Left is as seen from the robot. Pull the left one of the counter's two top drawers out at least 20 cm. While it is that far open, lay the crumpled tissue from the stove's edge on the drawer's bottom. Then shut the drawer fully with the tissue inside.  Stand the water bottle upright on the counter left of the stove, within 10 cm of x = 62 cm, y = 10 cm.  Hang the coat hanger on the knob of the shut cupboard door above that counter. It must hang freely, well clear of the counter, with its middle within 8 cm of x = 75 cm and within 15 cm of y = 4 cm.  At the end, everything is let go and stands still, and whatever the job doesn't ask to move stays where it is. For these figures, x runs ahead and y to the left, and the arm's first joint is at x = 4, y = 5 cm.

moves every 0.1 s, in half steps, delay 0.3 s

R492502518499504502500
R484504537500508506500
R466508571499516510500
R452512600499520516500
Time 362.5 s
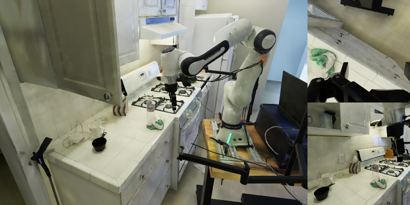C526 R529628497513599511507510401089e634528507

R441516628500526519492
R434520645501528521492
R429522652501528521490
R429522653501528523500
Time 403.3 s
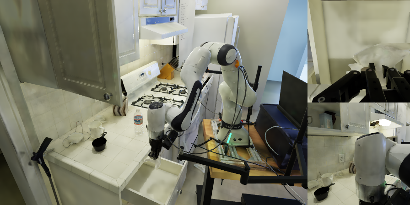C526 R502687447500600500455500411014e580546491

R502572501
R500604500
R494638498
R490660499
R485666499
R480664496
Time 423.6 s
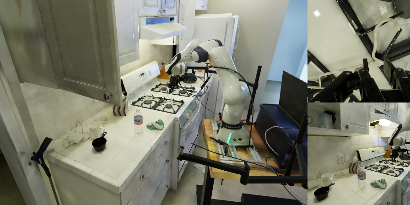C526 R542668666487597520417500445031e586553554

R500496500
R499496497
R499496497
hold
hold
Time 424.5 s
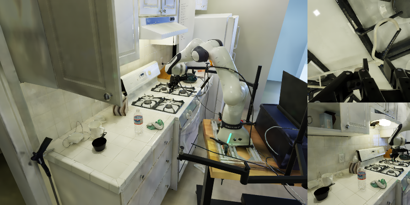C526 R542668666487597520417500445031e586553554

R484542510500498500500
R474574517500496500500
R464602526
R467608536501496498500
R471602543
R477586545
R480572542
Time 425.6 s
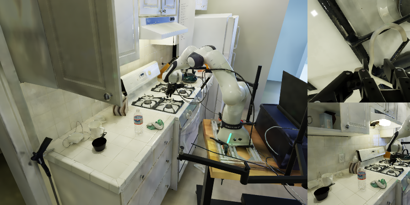C526 R537687667487597519418501443031e580564560

R491512520
R494512517
R496512511
R498508506
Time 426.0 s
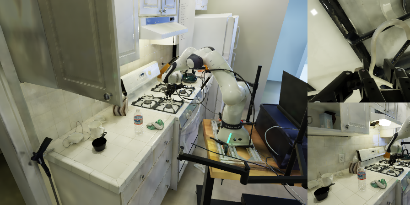C526 R536689668487597520418501443031e579566562

hold
R499498496
R500496494
R502496494
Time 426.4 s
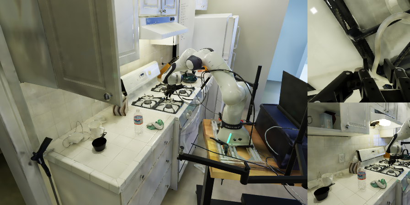C526 R535690671487597520418501443031e579569563

R502496494
R504496495
R503496497
R503496497
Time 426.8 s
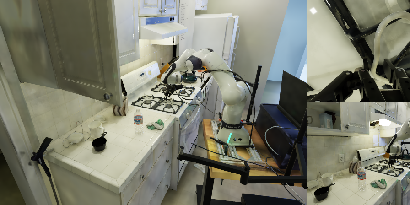C526 R535691671487597520418500443031e579569563

R503496497
R501494496
R501496496500500500470
R501496496500500500470
R503498497500500500473
R504500495498500499483
R504500495498500499492
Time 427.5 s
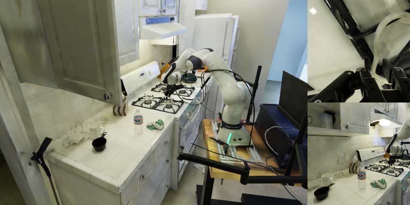C526 R535690671486597520418500443023e579569563

R503502497500500500493
R503502497500500500493
R503502497
hold
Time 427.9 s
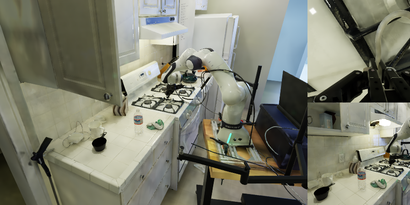C526 R535690671486597519418500443008e579569563

hold
hold
hold
hold
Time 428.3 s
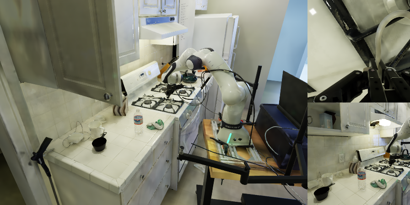C526 R535690670486597519418500443008e579568563

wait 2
R499480496
R501458492
R504420480503498499493
R508386469
R518368439507488492493
R525364409509480486493
R534372378515472480493
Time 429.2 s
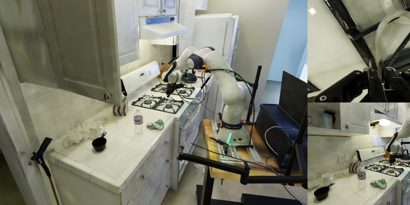C526 R535685669485597520418499442008e581564561

R538380357518466477493
R540388351522466478493
R540394351521466480493
R537404363520468483493
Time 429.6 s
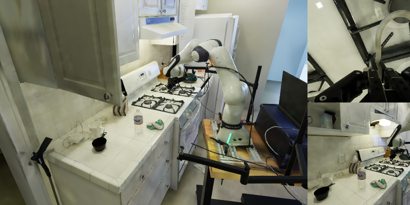C526 R537667660490596524426509433008e586550549

R532410378519472487493
R523410384520470490493
R518406388521468488493
R510396379525464483493
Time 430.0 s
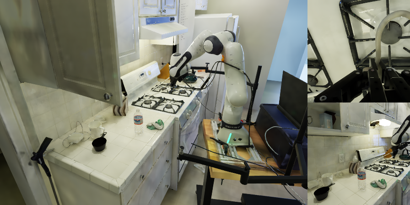C526 R542653640498594533443526422008e600536533

R503382375528458480493
R491374373533454477493
R482370374536450474493
R472372381540448473493
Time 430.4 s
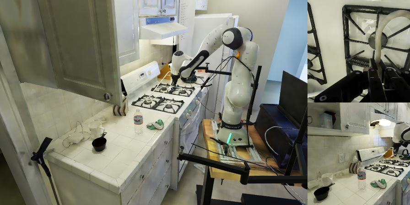C526 R543643621499591542464539415008e622530526

R461376386542446469493
R452382396542442468493
R444384402545440466493
R436386405545440466493
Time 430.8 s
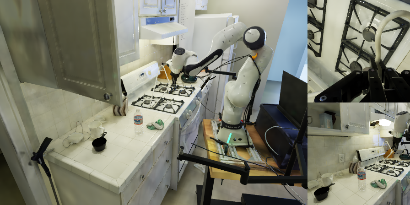C526 R538627599497583556496555417008e641530520

R431386408545440466493
R426390412545440466493
R419394419545440466493
R412398427545440466493
